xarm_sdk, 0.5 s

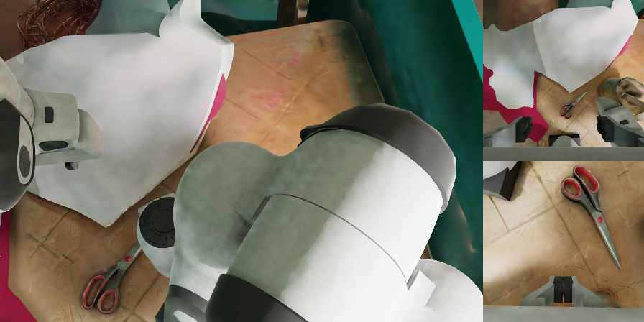R 207 22 73, 1 0 -100, 96 29 1, 1. L 326 191 318, -1 1 -100, -3 -100 -1, 78. Camera -5 -40 1053, 37 -6 -93, -17 -99 0
right.set_servo_cartesian([206.9, 22.4, 73.1, 179.6, 0.1, 106.8])
right.set_gripper_position(7)
left.set_servo_cartesian([325.8, 191.3, 317.5, -179.6, 0.6, -2.0])
left.set_gripper_position(850)

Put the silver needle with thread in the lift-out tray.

right.set_servo_cartesian([231.1, 7.7, 114.4, 179.5, 0.3, 84.6])
right.set_gripper_position(0)
